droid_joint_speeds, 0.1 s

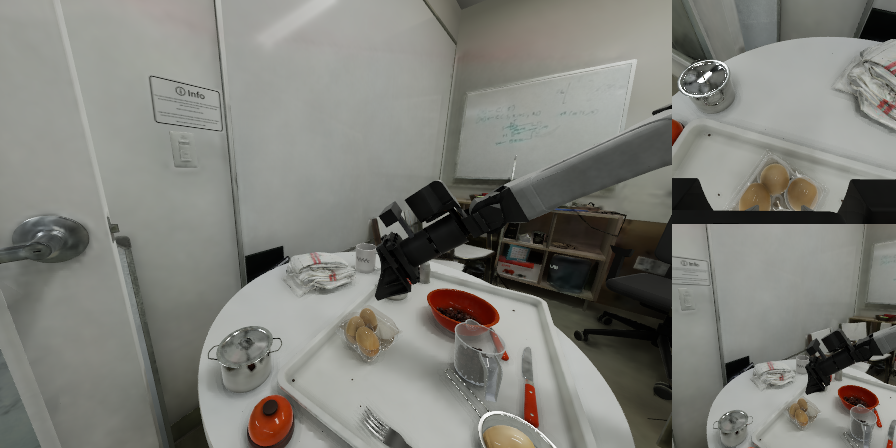R joints 12 140 106 -5 -7 -6, 606 143 146, 73 27 -62, 36 -93 1, 36. Camera 411 535 400, 62 -74 -25, -76 -64 2

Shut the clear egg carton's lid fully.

[0.01, 0.17, 0.11, 0.11, -0.01, 0.03, 0.51]
